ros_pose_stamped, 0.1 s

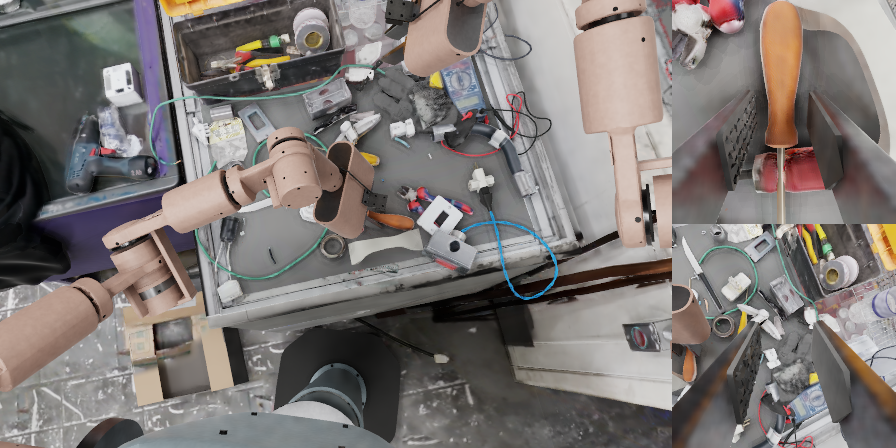R 626 -64 308, 17 44 -88, 99 -6 16, 32. L 436 -66 18, -5 -43 -90, -100 10 0, 32. Camera 187 -58 949, 23 7 -97, 12 -99 -5
right_pose: {position: {x: 0.6262, y: -0.0636, z: 0.3083}, orientation: {x: -0.693, y: -0.679, z: -0.220, w: 0.102}}
right_gripper: {position: 0.0321}
left_pose: {position: {x: 0.4363, y: -0.0657, z: 0.0178}, orientation: {x: 0.655, y: -0.722, z: 0.149, w: 0.167}}
left_gripper: {position: 0.0320}

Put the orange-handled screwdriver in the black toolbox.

right_pose: {position: {x: 0.6243, y: -0.0606, z: 0.3073}, orientation: {x: -0.693, y: -0.681, z: -0.214, w: 0.104}}
right_gripper: {position: 0.0317}
left_pose: {position: {x: 0.4362, y: -0.0658, z: 0.0148}, orientation: {x: 0.651, y: -0.725, z: 0.151, w: 0.166}}
left_gripper: {position: 0.0000}
